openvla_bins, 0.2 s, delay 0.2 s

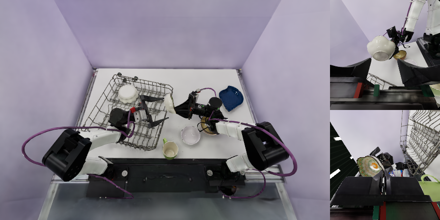R 47 -3 720, -97 -22 11, -6 65 75, 6. L -7 -7 688, 96 -26 -14, 25 97 -8, 91. Camera 857, 0 -51 -86

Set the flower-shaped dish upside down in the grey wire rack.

128 128 128 128 128 128 0 133 127 127 127 128 127 254
